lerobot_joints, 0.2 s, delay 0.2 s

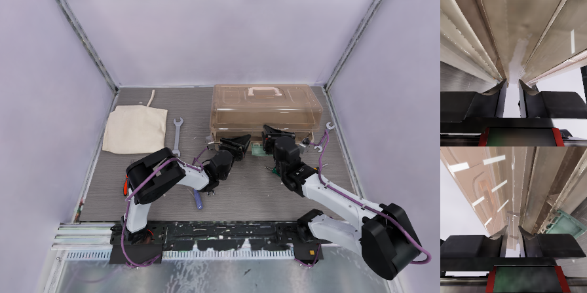R joints 30 63 28 16 31 99, 341 -173 189, 96 -4 -29, -29 0 -96, 26. L joints -58 118 51 60 -34 -99, 336 -104 133, 91 -40 -11, 14 5 99, 29. Camera -112 -5 864, 49 1 -87, 0 -100 -1
{"right_j1.pos": 30.2, "right_j2.pos": 63.1, "right_j3.pos": 27.6, "right_j4.pos": 15.8, "right_j5.pos": 31.3, "right_j6.pos": 99.5, "right_grip.pos": 28, "left_j1.pos": -57.6, "left_j2.pos": 117.5, "left_j3.pos": 50.6, "left_j4.pos": 59.7, "left_j5.pos": -33.6, "left_j6.pos": -99.2, "left_grip.pos": 32}

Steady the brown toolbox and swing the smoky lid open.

{"right_j1.pos": 23.6, "right_j2.pos": 66.2, "right_j3.pos": 47.6, "right_j4.pos": -8.8, "right_j5.pos": 24.0, "right_j6.pos": 101.4, "right_grip.pos": 0, "left_j1.pos": -57.7, "left_j2.pos": 118.5, "left_j3.pos": 49.3, "left_j4.pos": 56.4, "left_j5.pos": -33.7, "left_j6.pos": -98.6, "left_grip.pos": 33}
